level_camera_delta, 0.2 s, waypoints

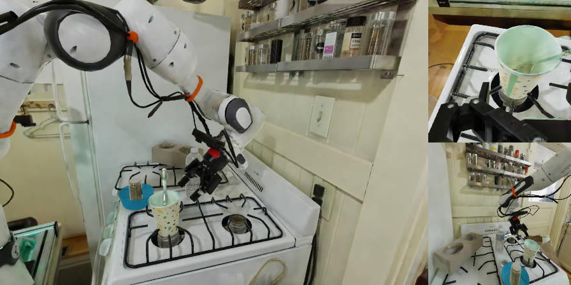R -72 345 574, -65 65 -39, -51 1 86, 87. Camera 482, 1 30 95, 100 -5 0

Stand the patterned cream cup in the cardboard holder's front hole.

R502502507500498502500
